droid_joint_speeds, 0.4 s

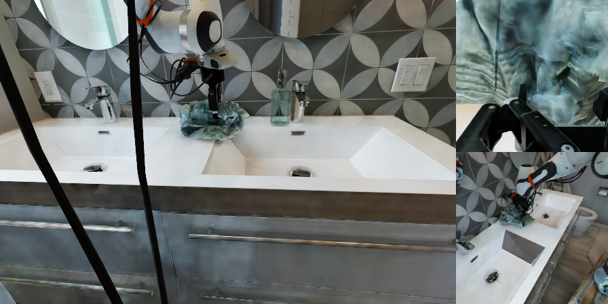R joints 1 24 4 -103 1 140 77, 704 68 59, 21 6 -98, 93 30 22, 67. Camera 14 -273 272, 82 37 -44, 39 -92 -4

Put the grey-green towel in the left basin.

[0.00, -0.03, 0.00, 0.00, 0.00, -0.01, 0.01, 0.91]
